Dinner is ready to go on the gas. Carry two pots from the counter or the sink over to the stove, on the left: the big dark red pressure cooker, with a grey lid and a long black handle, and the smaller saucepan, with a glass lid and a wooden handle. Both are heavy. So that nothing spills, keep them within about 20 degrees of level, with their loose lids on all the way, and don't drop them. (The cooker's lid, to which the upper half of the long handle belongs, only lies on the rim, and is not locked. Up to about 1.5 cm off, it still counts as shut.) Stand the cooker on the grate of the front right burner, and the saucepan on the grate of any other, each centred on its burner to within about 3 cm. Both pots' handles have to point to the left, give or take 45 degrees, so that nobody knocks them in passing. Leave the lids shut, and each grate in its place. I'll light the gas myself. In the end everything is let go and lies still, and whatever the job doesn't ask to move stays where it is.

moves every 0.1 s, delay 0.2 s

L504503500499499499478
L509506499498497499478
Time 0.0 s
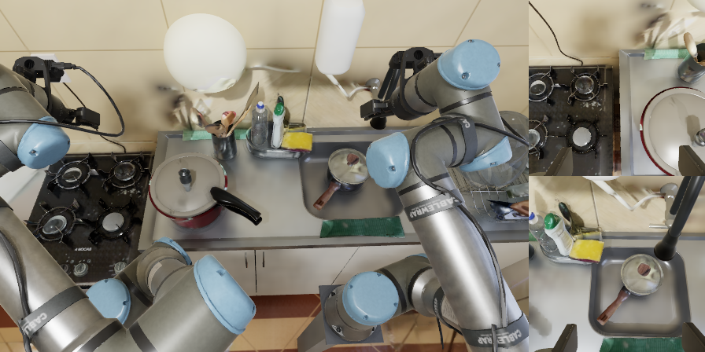C558 R575650389496587549600501507088 L390654382498588547600500504088

L521515498495494497478
L529521497493492496493
L539528497491489495500
L542531497490488495500
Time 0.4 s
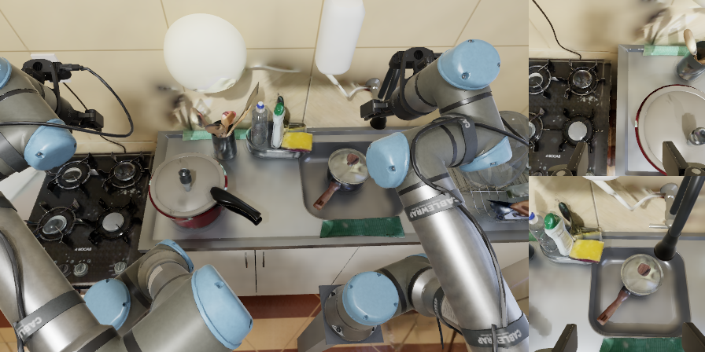C558 R575650389496587549600501507088 L395657382498590543600498509065

L545533497490487494500
L545533497490487494500
L547533496489486494500
L548534496488486494500
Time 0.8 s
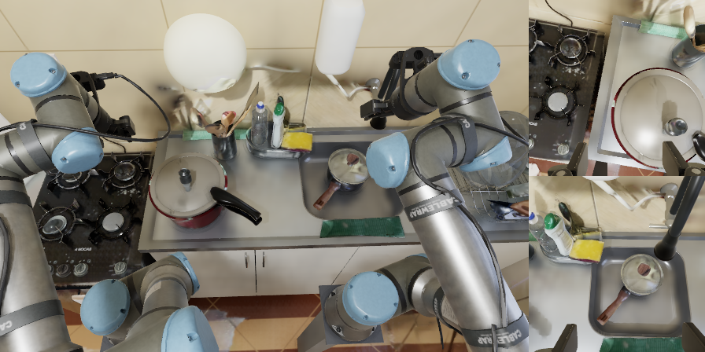C558 R575650389496587549600501507088 L410668380499595531597493525065

L551536495488486493500
L553538496488485493500
L556540495487484493500
L557541495487484493500
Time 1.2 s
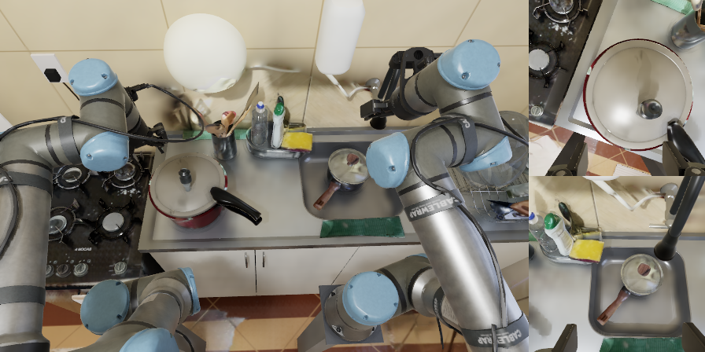C558 R575650389496587549600501507088 L428681378502599517590491543065

L561543495486483492500
L562543495486482492500
L562544495486483492500
L560544494487484493500
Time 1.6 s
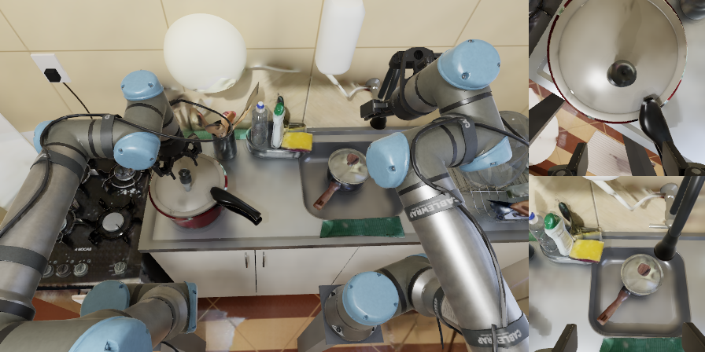C558 R575650389496587549600501507088 L450696376509600501578492562065

L555545493489487494500
L551545492491489495500
L541540492494493496500
L534536493495495497500
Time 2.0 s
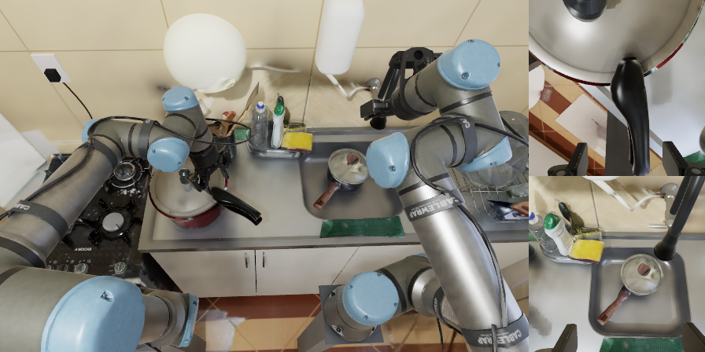C558 R575650389496587549600501507088 L471712373518598488564498577065

L522525495497497499500
L515517496
L506507498
L502503499
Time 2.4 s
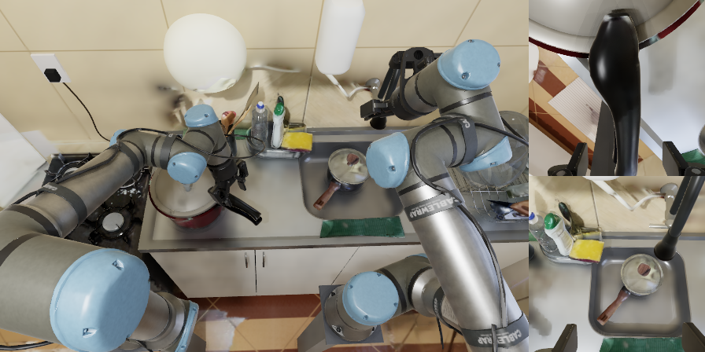C558 R575650389496587549600501507088 L482724371522596484559500581065

L500501500
hold
L502504499
L503508498
L507517496500499499500
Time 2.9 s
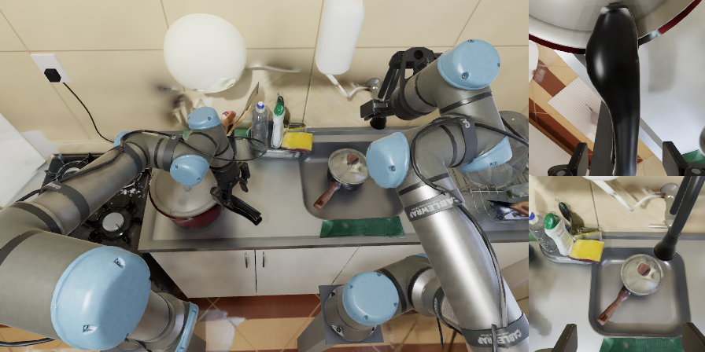C558 R575650389496587549600501507088 L483725370522596484559500581065

L509523494
L510525494500498499500
L508523495
L506522496
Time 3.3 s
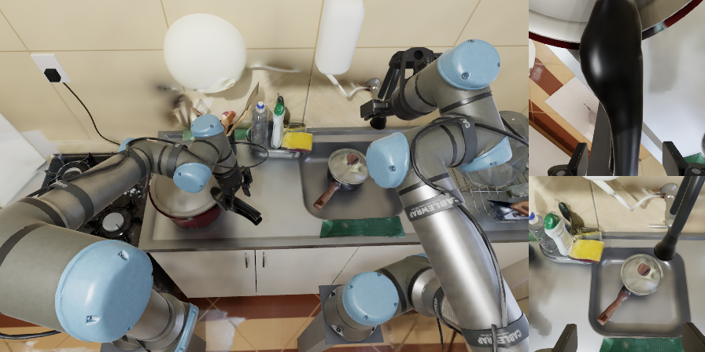C558 R575650389496587549600501507088 L486731369523596484558500581065

L505521496
L504517497
L504513498
L502507499500500500460
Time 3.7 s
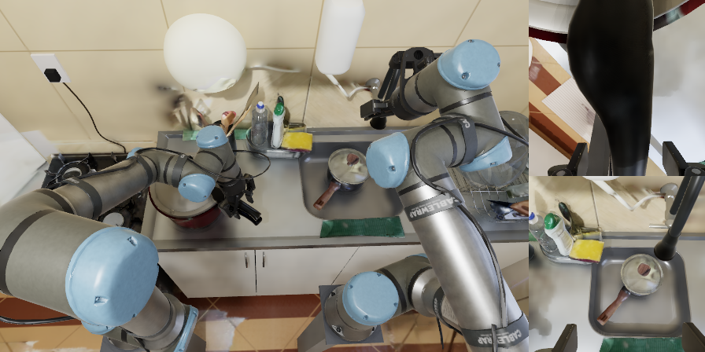C558 R575650389496587549600501507088 L488739368523596484557500582065

L501503499500500500460
L500500499500500500460
L500500500500500500460
L500500500500500500464
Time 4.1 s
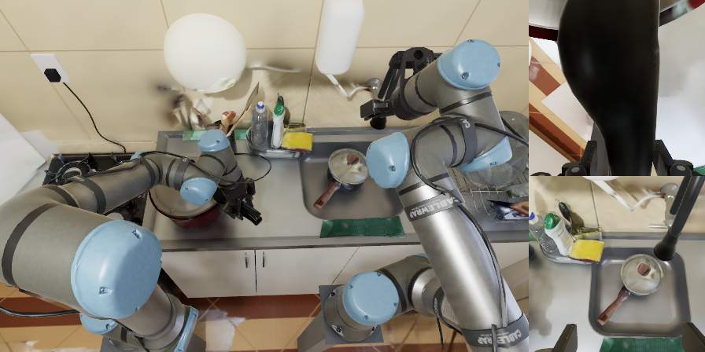C558 R575650389496587549600501507088 L488741367523596484557500582043

L500500500500500500469
L500500500500500500469
L500500500500500500469
hold
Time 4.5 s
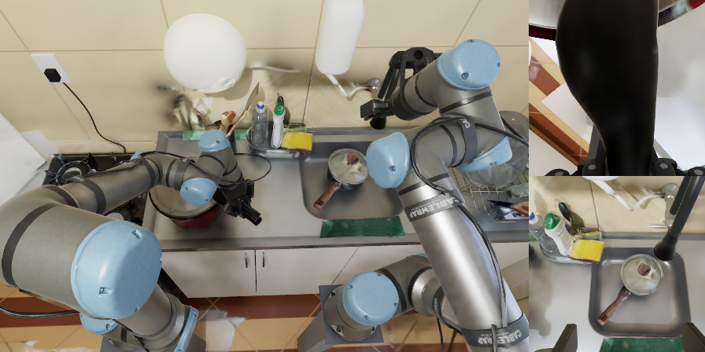C558 R575650389496587549600501507088 L488741367523596484557500582031

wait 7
L498500495500502500490
L496499490500505500490
L490499477500511500490
L486500468500516500490
L481500462500520500490
L479500463500520500490
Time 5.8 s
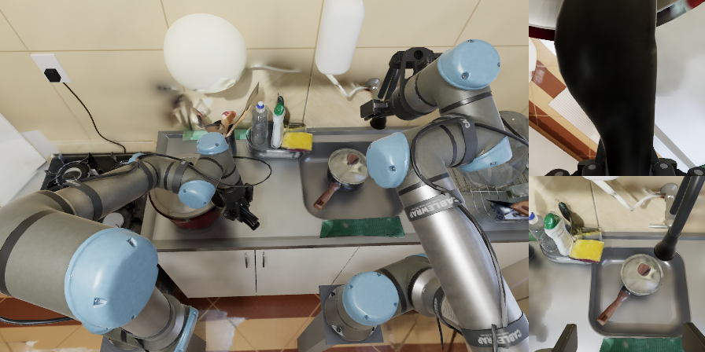C558 R575650389496587549600501507088 L486741362522596482564500577031

L474500465500520500490
L471500466500520500490
L471500472500518500490
L473500477500516500490
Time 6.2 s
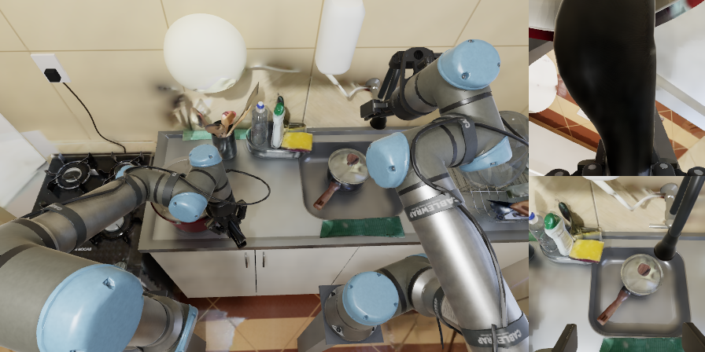C558 R575650389496587549600501507088 L478741349517596477582500558031

L473500482500515500490
L470500482501516500490
L472500485501515500490
L475500488500513500490
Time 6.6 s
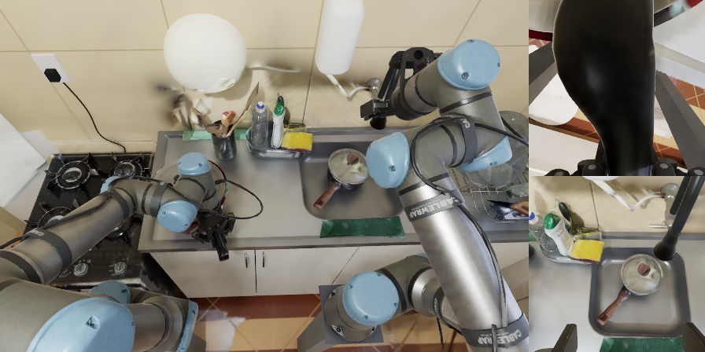C558 R575650389496587549600501507088 L467741340511596474592500539031

L468500490500516500490
L458500489500520500490
L454500492500522500490
L458500495500520500490
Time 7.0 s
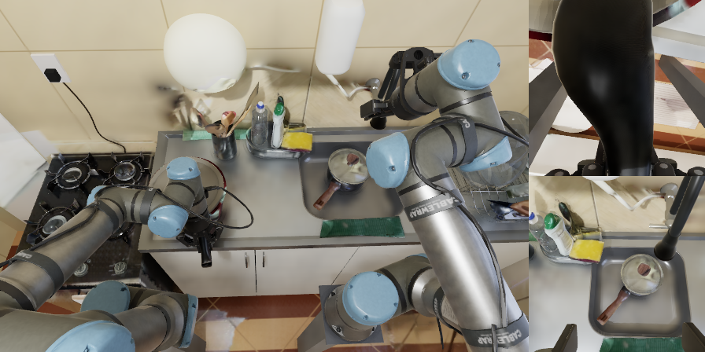C558 R575650389496587549600501507088 L456741336506596473598499521031

L469500498500514500490
L477500499500510500490
L478500502500510500490
L473500503500513500490
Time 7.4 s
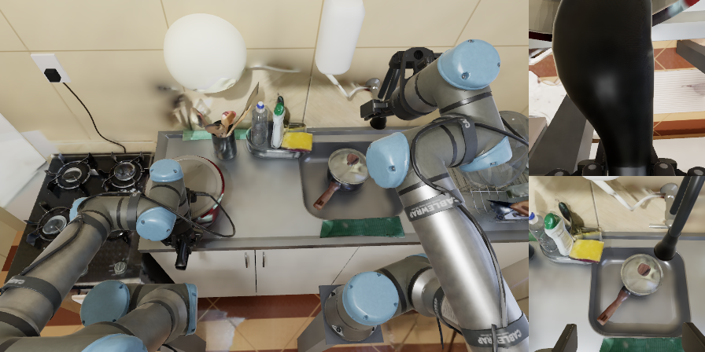C558 R575650389496587549600501507088 L442741334500596472600499498031

L471500505501514500490
L472500506500513500490
L472500508500514500490
L470500510500515500490
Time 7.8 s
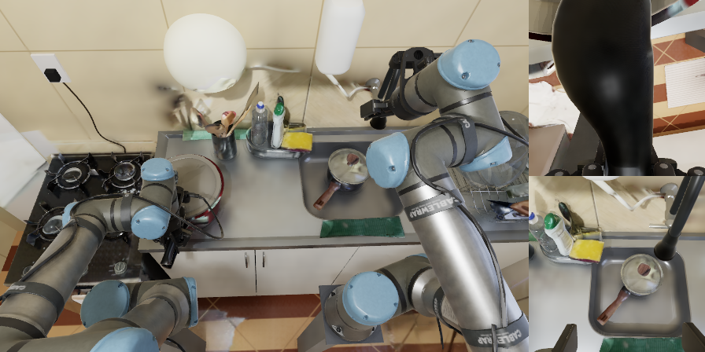C558 R575650389496587549600501507088 L433741336496596473599499483031

L500500500500500500490
L500500500
L516499493499492500490
L506499498
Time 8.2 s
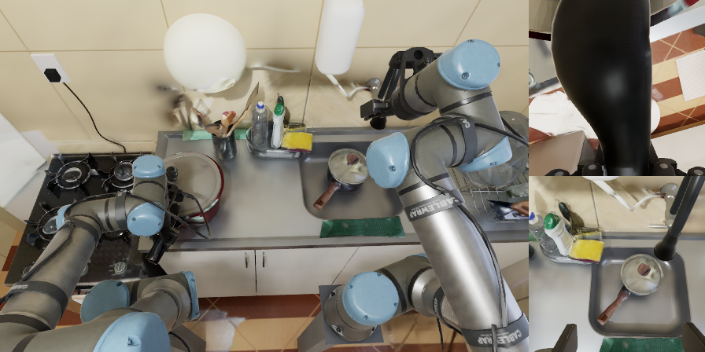C558 R575650389496587549600501507088 L427741338493596473596499474031

L507500498
L504500499
hold
hold
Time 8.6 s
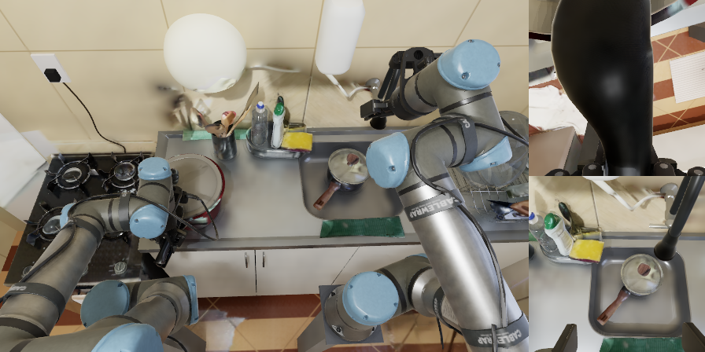C558 R575650389496587549600501507088 L431741336494596472597499477031

L496500501501502500490
L493500501501503500490
L487500502501506500490
L485500502500507501490
L484500502500508501490
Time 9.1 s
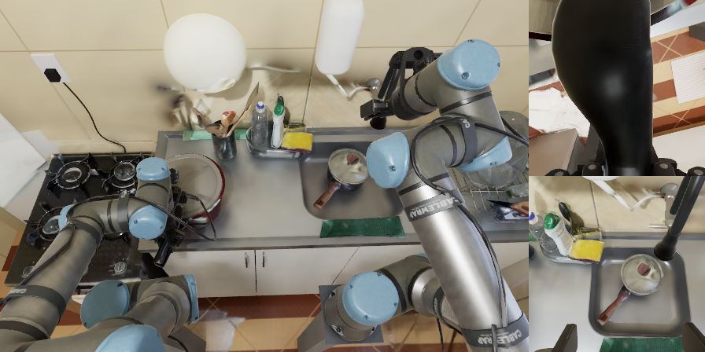C558 R575650389496587549600501507088 L429741336494596473597499475031

L489500501500505501490
L490500501500504500490
L490500502500504500490
L488500502500505500490
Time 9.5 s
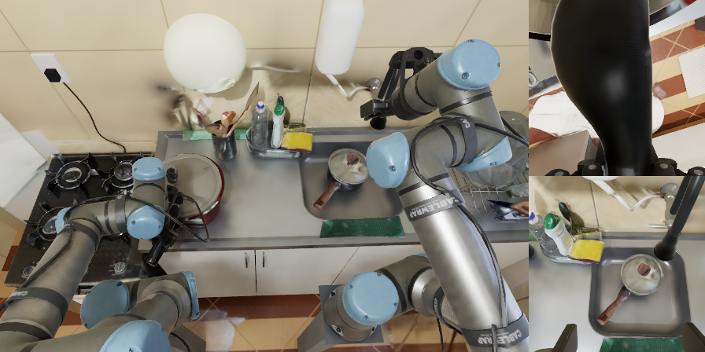C558 R575650389496587549600501507088 L424741337491596474594500467031

L490500502500505500490
L491500502500505500490
L493500502500504500490
L493500501
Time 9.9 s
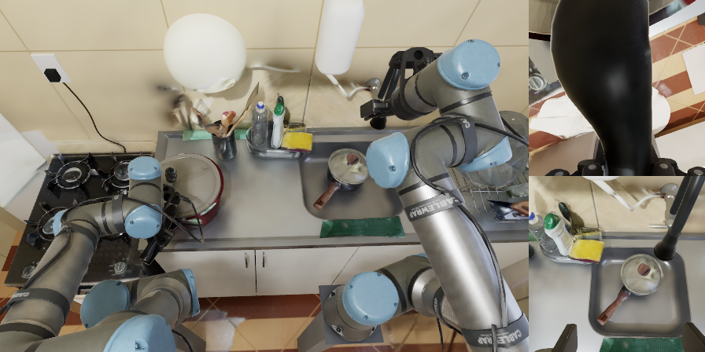C558 R575650389496587549600501507088 L421741338490596475592500462031

L494501501500502500490
L494501501500503500490
L494500502500503500490
L495500501500503500490
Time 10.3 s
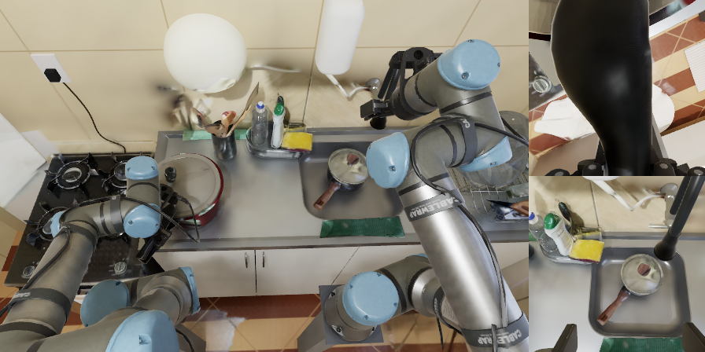C558 R575650389496587549600501507088 L418741339489596475591500458031

L495500501
L496500501
L496500501500502500490
L496500501
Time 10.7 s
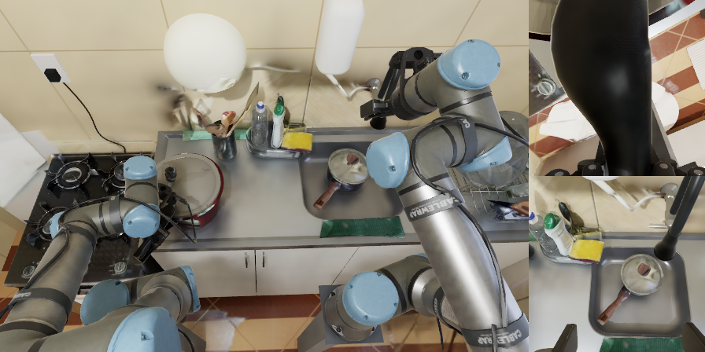C558 R575650389496587549600501507088 L417741339488596476590500455031

L496500501
L497500500500501500490
L497500501
L497500501500502501490
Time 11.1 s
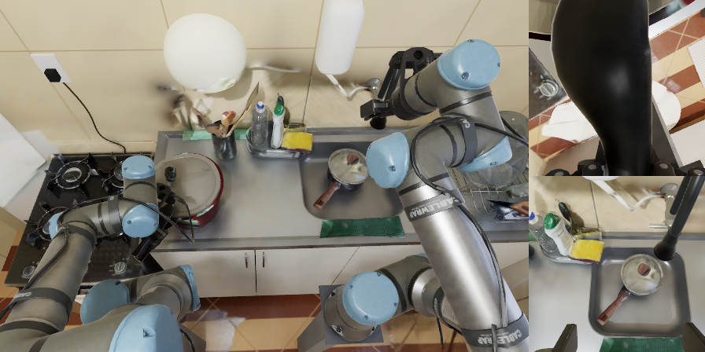C558 R575650389496587549600501507088 L416741340488596476589500454031

L497501501
L496500501
L497500500500501500490
L497500500
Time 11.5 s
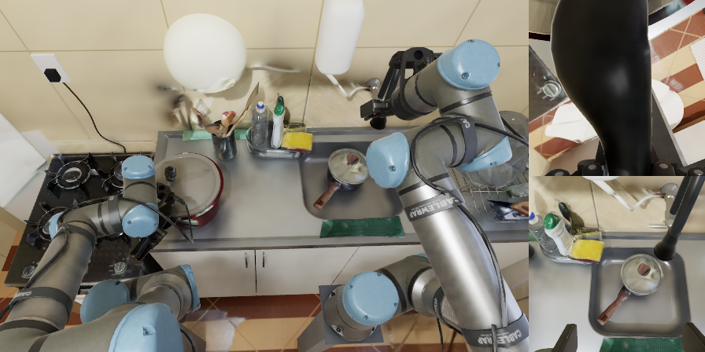C558 R575650389496587549600501507088 L415741340487596476588500452031

L497500501500502500490
L497501501
L498500500
hold
